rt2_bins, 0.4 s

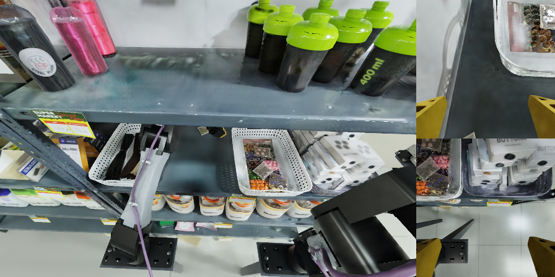R 110 -395 222, 46 0 -89, 2 -100 1, 93. L 511 -28 50, 8 -73 -68, -100 -8 -3, 88. Camera -57 27 584, 67 2 -74, 4 -100 0

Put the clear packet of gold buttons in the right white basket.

0 128 128 128 128 128 128 0 142 152 138 184 124 166 13
